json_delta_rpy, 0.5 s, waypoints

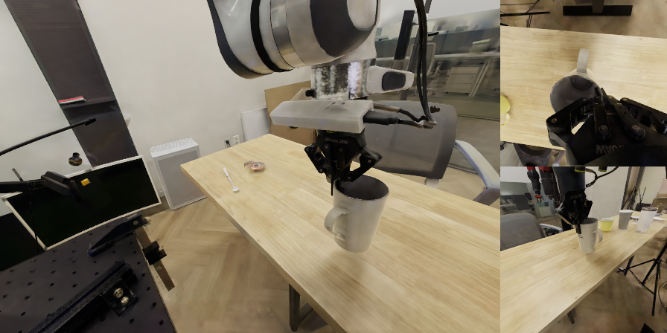R 495 -26 148, -1 -9 -100, -1 100 -9, 6. Camera 179 -175 385, 53 70 -47, 76 -64 -10

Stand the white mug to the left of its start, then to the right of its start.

{"arm": {"position": {"x": 0.1, "y": -116.3, "z": -1.5}, "rotation": {"roll": 0.9, "pitch": -0.4, "yaw": -0.2}, "grip": 0.00}}
